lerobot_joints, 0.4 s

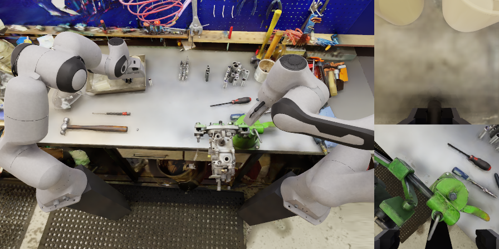R joints -1 -41 -1 -158 1 118 45, 226 -285 320, 0 3 -100, 71 -70 -2, 78. L joints 31 39 9 -111 -10 148 25, 583 335 31, -2 1 -100, 15 -99 -1, 12. Camera -218 -17 1077, 45 1 -89, 3 -100 1
{"right_j1.pos": -1.1, "right_j2.pos": -41.4, "right_j3.pos": -0.9, "right_j4.pos": -158.0, "right_j5.pos": 0.7, "right_j6.pos": 118.0, "right_j7.pos": 45.1, "right_grip.pos": 99, "left_j1.pos": 30.9, "left_j2.pos": 38.8, "left_j3.pos": 8.7, "left_j4.pos": -110.7, "left_j5.pos": -9.5, "left_j6.pos": 147.9, "left_j7.pos": 24.5, "left_grip.pos": 16}

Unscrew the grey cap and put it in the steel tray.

{"right_j1.pos": -1.1, "right_j2.pos": -41.4, "right_j3.pos": -0.9, "right_j4.pos": -158.0, "right_j5.pos": 0.7, "right_j6.pos": 118.0, "right_j7.pos": 45.1, "right_grip.pos": 100, "left_j1.pos": 31.2, "left_j2.pos": 39.1, "left_j3.pos": 8.3, "left_j4.pos": -111.0, "left_j5.pos": -9.8, "left_j6.pos": 149.5, "left_j7.pos": 25.1, "left_grip.pos": 0}
